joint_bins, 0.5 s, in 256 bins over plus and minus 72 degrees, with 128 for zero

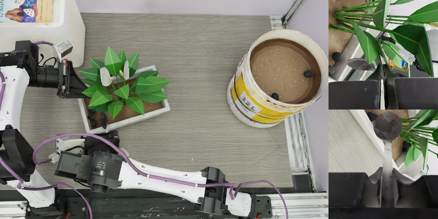R joints 79 125 128 -73 41 -11, 199 113 213, 69 13 -72, 73 -17 66, 15. L joints 6 107 92 -77 69 7, 326 184 228, 8 -93 -37, -4 -37 93, 0. Camera 3 0 1054, 31 -4 -95, -1 -100 4

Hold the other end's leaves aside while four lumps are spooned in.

128 129 130 126 127 122 0 128 128 128 128 128 128 0
